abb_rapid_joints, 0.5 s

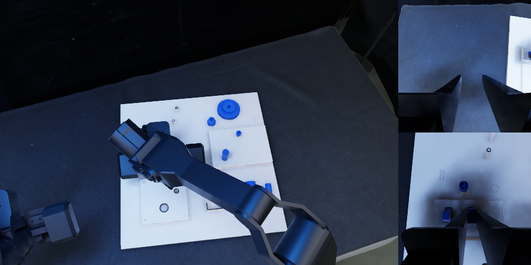R joints 35 132 106 -44 18 43, 458 2 31, 44 -8 -90, -20 -98 -1, 9. L joints 4 80 63 -39 2 3, 362 267 157, 56 0 -83, 0 -100 0, 32. Camera 150 11 771, 42 -14 -90, -30 -95 0
T_ROB_R: MoveAbsJ [34.8,132.2,105.8,-44.3,18.4,43.0], vmax, fine, tool0;
T_ROB_R: g_MoveTo 8.6;
T_ROB_L: MoveAbsJ [3.7,80.2,63.5,-38.9,2.1,3.2], vmax, fine, tool0;
T_ROB_L: g_MoveTo 31.8;

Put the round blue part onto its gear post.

T_ROB_R: MoveAbsJ [34.9,132.5,106.8,-45.1,18.5,43.0], vmax, fine, tool0;
T_ROB_R: g_MoveTo 32.7;
T_ROB_L: g_MoveTo 31.7;
